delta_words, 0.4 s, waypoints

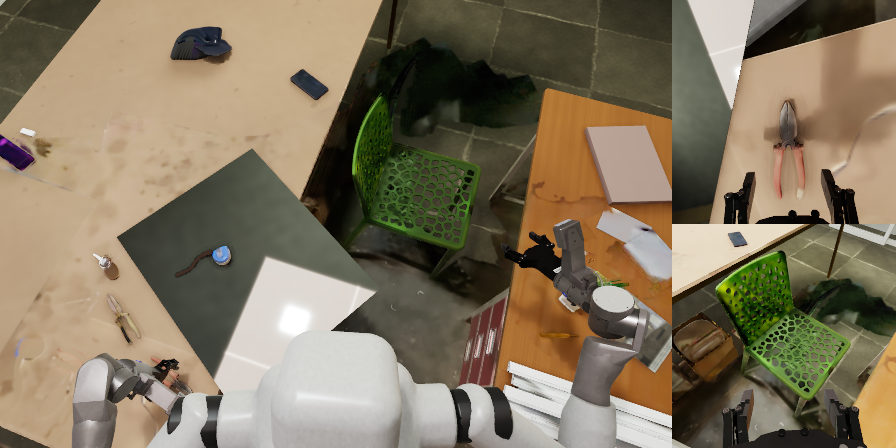R 440 926 360, -31 56 77, 92 -1 38, 70. L -437 1110 59, 1 100 0, -52 0 -85, 66. Camera 1192, 0 91 40, 100 0 0

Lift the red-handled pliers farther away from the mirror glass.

L left 4 down 67 near 2 tipaway 0 close 1
